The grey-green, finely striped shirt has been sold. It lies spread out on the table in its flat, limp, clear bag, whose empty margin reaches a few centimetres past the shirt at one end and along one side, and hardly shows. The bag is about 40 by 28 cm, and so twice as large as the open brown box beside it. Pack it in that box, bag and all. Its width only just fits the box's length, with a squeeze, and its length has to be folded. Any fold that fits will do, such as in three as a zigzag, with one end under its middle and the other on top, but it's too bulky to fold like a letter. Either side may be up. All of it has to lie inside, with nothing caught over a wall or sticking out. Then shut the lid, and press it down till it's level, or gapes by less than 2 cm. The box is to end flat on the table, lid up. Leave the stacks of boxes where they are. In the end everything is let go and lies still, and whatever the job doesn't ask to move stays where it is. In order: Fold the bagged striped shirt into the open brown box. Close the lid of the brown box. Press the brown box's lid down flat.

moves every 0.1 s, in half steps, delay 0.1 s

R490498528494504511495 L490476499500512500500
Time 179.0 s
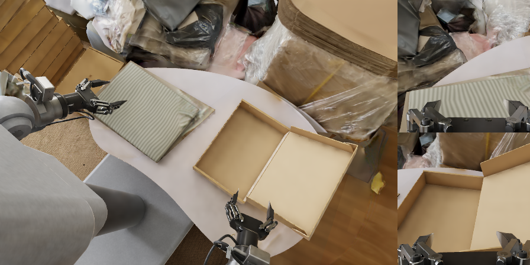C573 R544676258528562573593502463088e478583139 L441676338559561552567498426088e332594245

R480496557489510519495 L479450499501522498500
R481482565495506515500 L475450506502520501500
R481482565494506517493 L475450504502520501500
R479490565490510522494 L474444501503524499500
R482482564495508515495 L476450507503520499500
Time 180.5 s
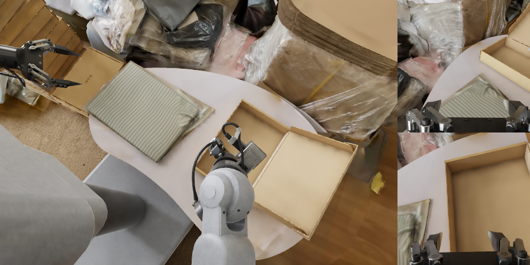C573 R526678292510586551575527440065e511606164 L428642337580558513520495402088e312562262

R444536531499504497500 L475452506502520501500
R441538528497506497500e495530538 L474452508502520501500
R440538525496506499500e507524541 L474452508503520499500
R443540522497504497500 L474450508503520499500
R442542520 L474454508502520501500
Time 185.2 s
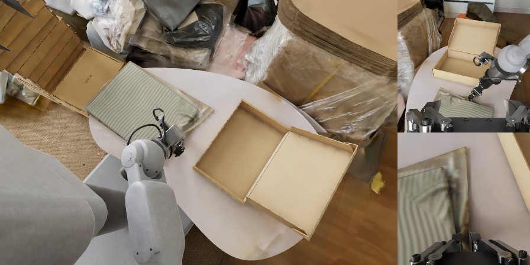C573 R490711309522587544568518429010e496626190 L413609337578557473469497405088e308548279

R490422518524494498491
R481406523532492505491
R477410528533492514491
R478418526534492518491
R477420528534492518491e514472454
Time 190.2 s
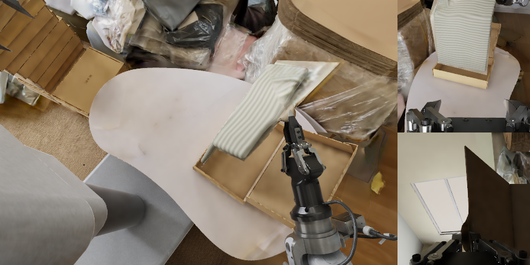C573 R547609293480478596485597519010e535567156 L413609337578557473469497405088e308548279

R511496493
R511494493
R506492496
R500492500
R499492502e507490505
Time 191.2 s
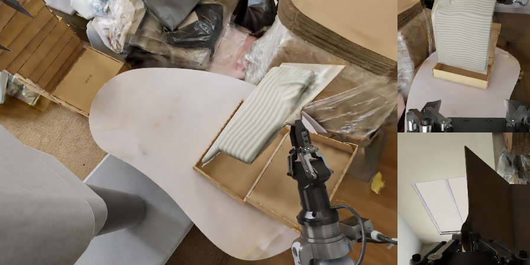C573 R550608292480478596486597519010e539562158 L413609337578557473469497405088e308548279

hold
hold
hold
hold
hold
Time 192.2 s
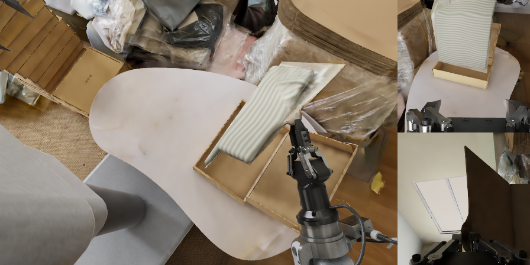C573 R550608292480478595486597519010e539562158 L413609337578557473469497405088e308548279

hold
hold
hold
hold
hold
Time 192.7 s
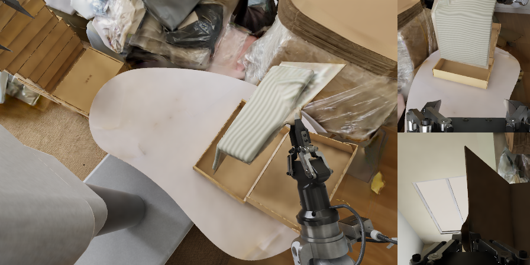C573 R550608292480478595486597519010e539562158 L413609337578557473469497405088e308548279

hold
hold
hold
hold
hold
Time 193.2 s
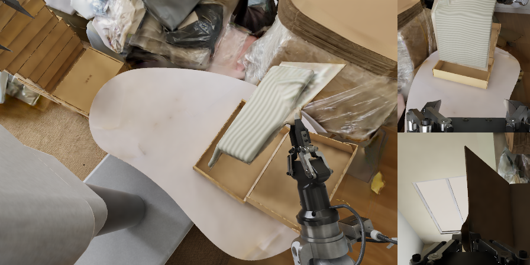C573 R550608292480478595486597519010e539562158 L413609337578557473469497405088e308548279

hold
hold
hold
hold
hold
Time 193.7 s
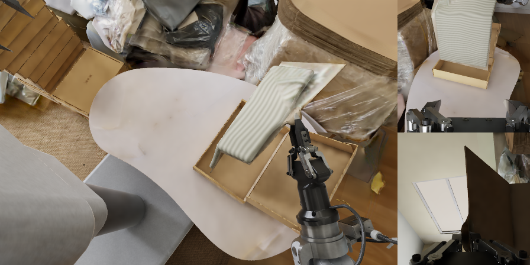C573 R550608292480478595486597519010e539562158 L413609337578557473469497405088e308548279

hold
hold
hold
hold
hold
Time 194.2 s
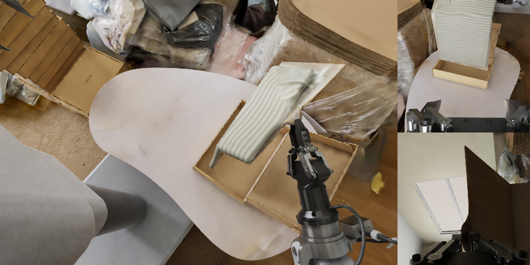C573 R550608292480478595486597519010e538563158 L413609337578557473469497405088e308548279

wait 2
R487518502503500499491
R473538505504498495491
R478560507
R491566507
R495570507e487560519
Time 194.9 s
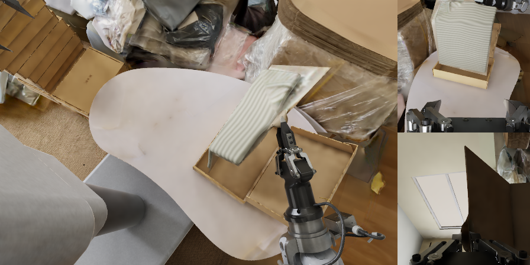C573 R545616293478477595488597521010e535573158 L413609337578557473469497405088e308548279

R496570505e492552523
R524546485
R552526467
R549518469
R549514469495500496491e520480509
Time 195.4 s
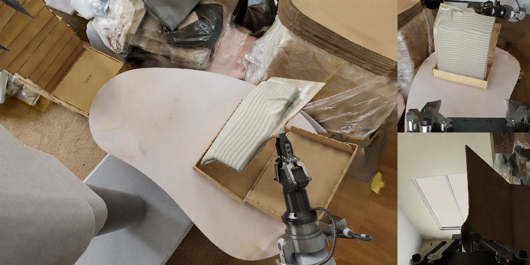C573 R549627290478476595487597522010e533581161 L413609337578557473469497405088e308548279

R554510462e524476511
R550510467
R548512466497502497491
R554510462495500496491
R552506467495502496491
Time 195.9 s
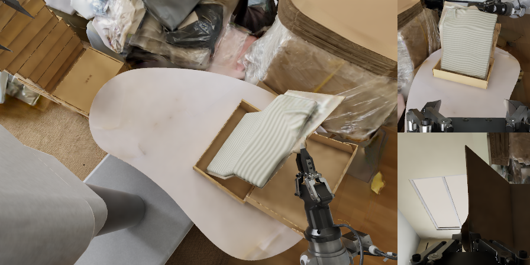C573 R561628282477478595489597520010e537578163 L413609337578557473469497405088e308548279

R550516467496502494491
R550526460496502492491e512502515
R543524469496504494491e512500513
R505530493490504486491
R476532508485506478491
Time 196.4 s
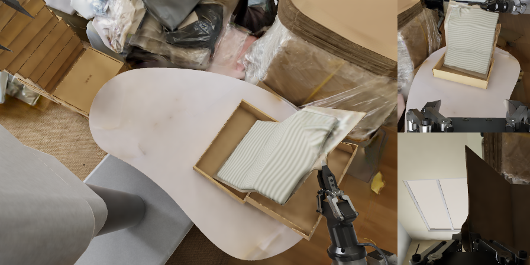C573 R571633274477483596496599516010e539577164 L413609337578557473469497405088e308548279

R452532521483504477491
R440528532483502477491
R450518527490502486491
R453524524489502488491
R452540528485502482491
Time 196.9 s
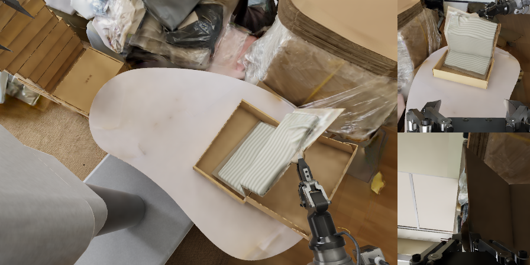C573 R561640279480500598516599503010e540569161 L413609337578557473469497405088e308548279

R455534524486502485491
R455536526489500488491
R457540525489500488491
R459536526491500490491
R474520514493500495491
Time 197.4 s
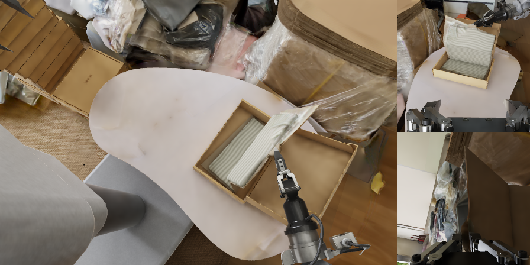C573 R552650286482514597529595492010e540568161 L413609337578557473469497405088e308548279

R479518512495500496491
R479520512496500494491
R476520513495500496491
R481516512
R484512509497500497491
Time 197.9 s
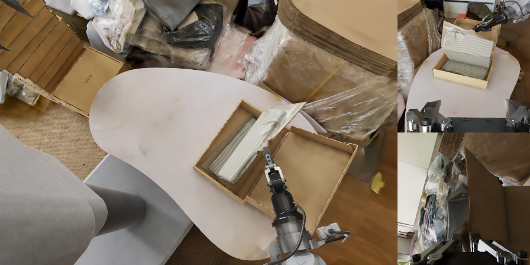C573 R547654289483519597533593488010e539570161 L413609337578557473469497405088e308548279

R487512506
R489512507496500499491
R487514506496500499491
R487510506497500497491
R490510505
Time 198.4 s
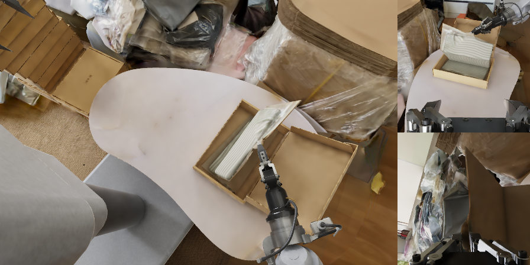C573 R544657291483522596536592486010e538571161 L413609337578557473469497405088e308548279

R493506502
R498506499
R498504499
R498506499
R498506499
R499504497
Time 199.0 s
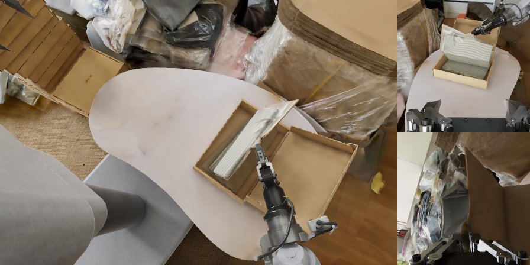C573 R543657292483522596537592485010e538572161 L413609337578557473469497405088e308548279

hold
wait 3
R483520511497500497491
R464540523494500494491
R450544533494500494491
R453544532494498494491
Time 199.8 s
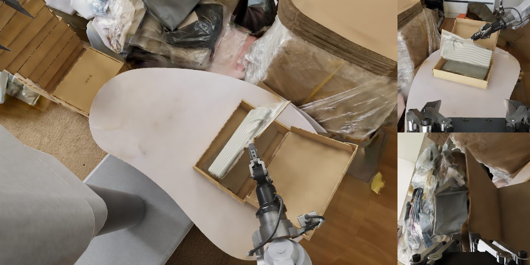C573 R539664294484527595540590481010e537576161 L413609337578557473469497405088e308548279

R462544529496498494491
R472546524498500495491
R484550516
R492550510
R510546497484504490491
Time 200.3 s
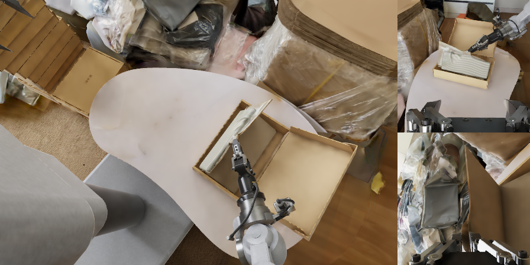C573 R531676299485530594543588479010e532587164 L413609337578557473469497405088e308548279

R522540486472508482491
R524524485472508477491e505478487
R522524485473510480491e500486489
R524522485473510480491
R526522486472508477491
